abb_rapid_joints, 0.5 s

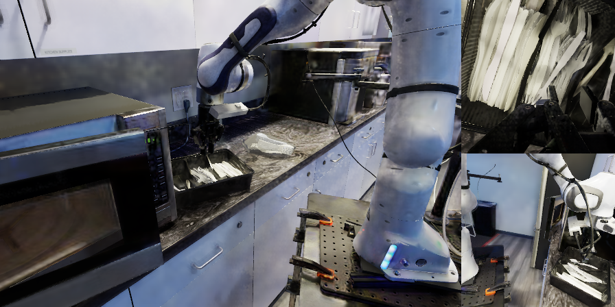R joints -23 10 5 -125 4 139 5, 549 -163 131, 8 5 -100, 45 89 8, 30. Camera 232 618 497, 26 -87 -41, -96 -28 -1
MoveAbsJ [-22.8,10.5,5.0,-124.7,4.4,139.0,4.9], vmax, fine, tool0;
g_MoveTo 30.3;

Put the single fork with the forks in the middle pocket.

MoveAbsJ [-21.9,16.9,8.6,-121.7,12.3,146.3,5.2], vmax, fine, tool0;
g_MoveTo 30.4;
